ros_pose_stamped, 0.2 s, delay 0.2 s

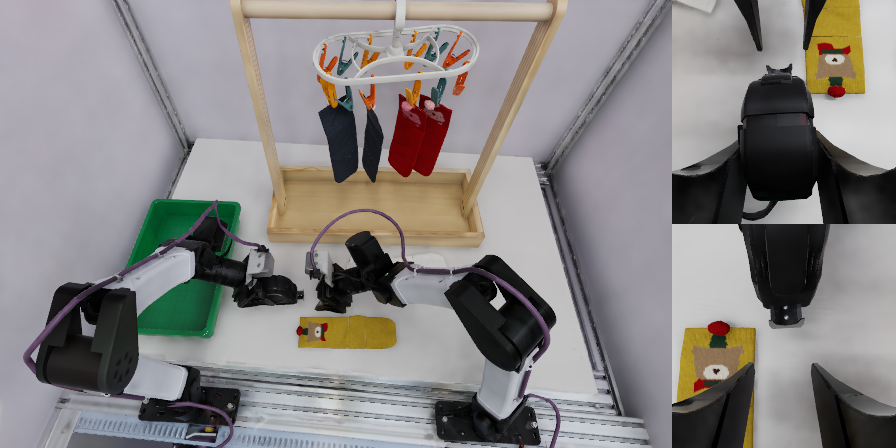R 242 56 52, -5 86 -52, 100 5 -1, 44. L 237 159 88, 3 -85 -53, -100 -5 2, 44. Camera -107 -13 889, 56 4 -83, 6 -100 -1
right_pose: {position: {x: 0.2420, y: 0.0555, z: 0.0520}, orientation: {x: -0.604, y: -0.628, z: -0.336, w: 0.359}}
right_gripper: {position: 0.0440}
left_pose: {position: {x: 0.2372, y: 0.1590, z: 0.0880}, orientation: {x: 0.636, y: -0.601, z: 0.346, w: 0.339}}
left_gripper: {position: 0.0441}

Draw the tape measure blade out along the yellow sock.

right_pose: {position: {x: 0.2457, y: 0.0616, z: 0.0502}, orientation: {x: -0.603, y: -0.625, z: -0.343, w: 0.358}}
right_gripper: {position: 0.0537}
left_pose: {position: {x: 0.2411, y: 0.1590, z: 0.0819}, orientation: {x: 0.634, y: -0.603, z: 0.349, w: 0.336}}
left_gripper: {position: 0.0000}
